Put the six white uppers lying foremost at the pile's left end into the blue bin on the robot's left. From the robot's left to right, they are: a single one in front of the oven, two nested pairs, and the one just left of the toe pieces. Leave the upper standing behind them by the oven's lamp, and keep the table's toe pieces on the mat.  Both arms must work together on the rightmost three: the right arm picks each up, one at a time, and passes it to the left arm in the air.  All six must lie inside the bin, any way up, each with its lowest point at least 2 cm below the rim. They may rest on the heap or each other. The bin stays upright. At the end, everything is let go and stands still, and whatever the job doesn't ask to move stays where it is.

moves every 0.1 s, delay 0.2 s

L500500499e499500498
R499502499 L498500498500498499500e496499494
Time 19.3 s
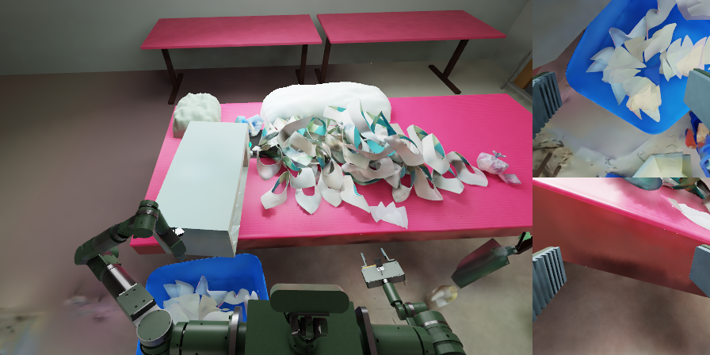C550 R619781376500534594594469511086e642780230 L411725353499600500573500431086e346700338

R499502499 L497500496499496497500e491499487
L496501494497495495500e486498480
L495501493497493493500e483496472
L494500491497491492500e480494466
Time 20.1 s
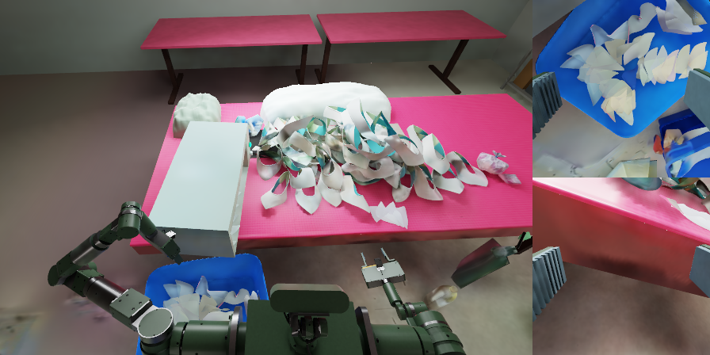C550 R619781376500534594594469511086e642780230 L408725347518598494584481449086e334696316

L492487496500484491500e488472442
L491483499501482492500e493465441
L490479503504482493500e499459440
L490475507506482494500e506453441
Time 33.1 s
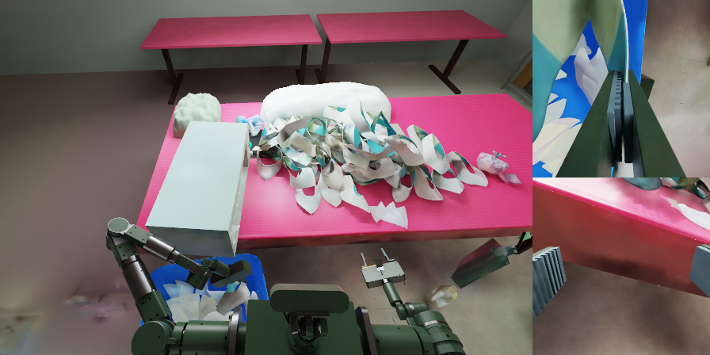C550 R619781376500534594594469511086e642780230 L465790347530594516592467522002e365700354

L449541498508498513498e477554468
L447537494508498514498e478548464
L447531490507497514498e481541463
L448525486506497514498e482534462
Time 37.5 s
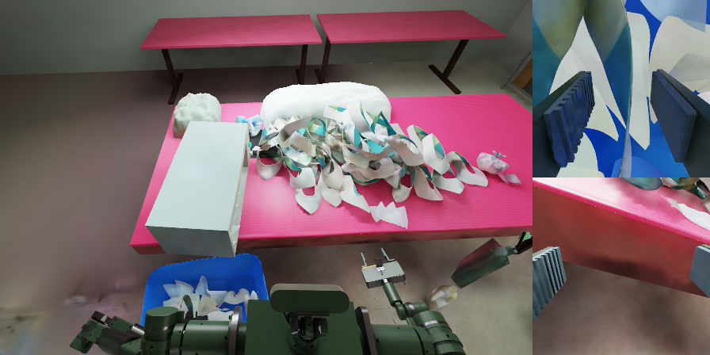C550 R619781376500534594594469511086e642780230 L405837322475580555596515522039e346751298

L503482493
L501496498
hold
hold
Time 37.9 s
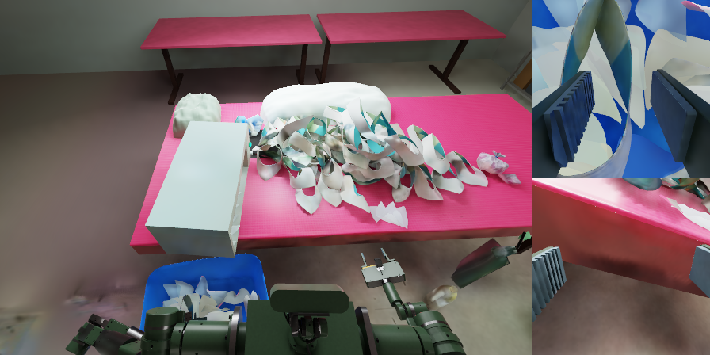C550 R619781376500534594594469511086e642780231 L406828319475580555596515522039e345751296

R494491510499501499460
R489482519499502498460
R485472527500502497467
R483470531499502496485
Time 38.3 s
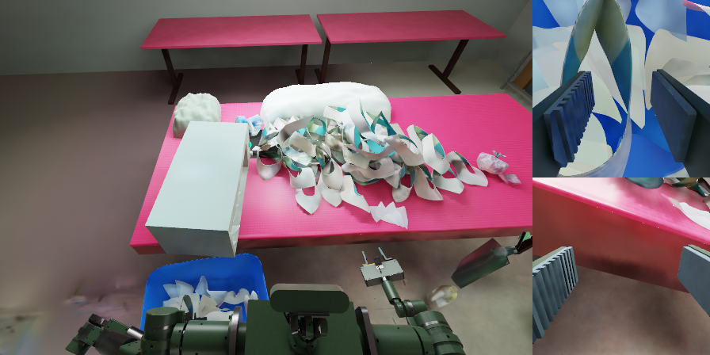C550 R617778380502536593594468510051e638785240 L406828319475580555596515522039e345751296

R481466534499503497494
R480466533499503497500
R480465534499503496500
R480465535499503496500
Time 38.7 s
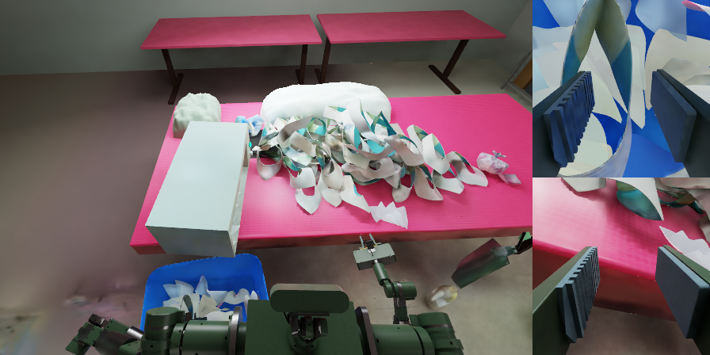C550 R610765393508538592592463508038e624794269 L406828319475580555596515522039e345751296

R479464536500503497500
R479464536499503497500
R479465534499502496500
R479465533499502496500
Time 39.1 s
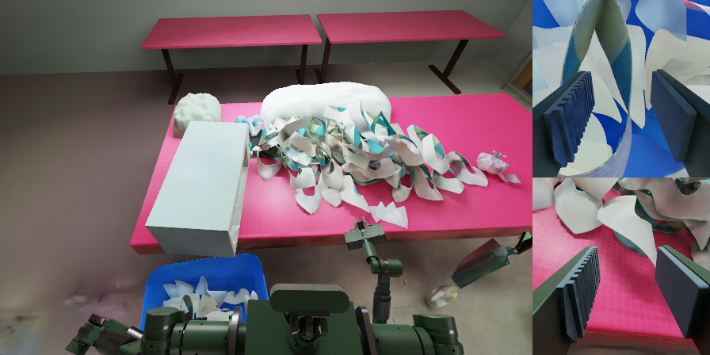C550 R602751408515540590590457504038e609792300 L406828319475580555596515522039e345751296

R481467532499503497500
R481466532499503497500
R483471527499502497500
R486475522500501497500
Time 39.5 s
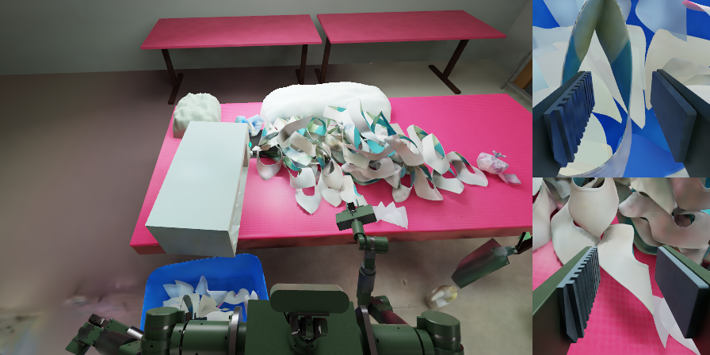C550 R594738422521541589588452502038e598782322 L406828319475580555596515522039e345751296

R493486512
R498496503
hold
hold
